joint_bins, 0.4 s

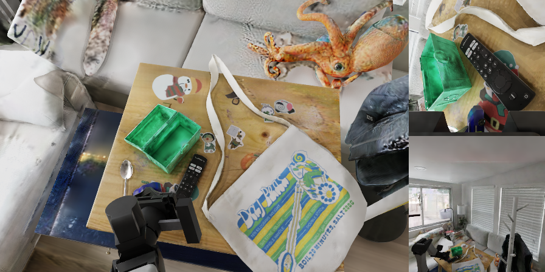R joints 38 85 25 17 26 90, 301 188 32, 79 6 -61, -54 -42 -73, 20. Camera 150 0 750, 42 14 -90, 31 -95 0

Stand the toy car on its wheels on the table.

127 128 128 127 127 127 0
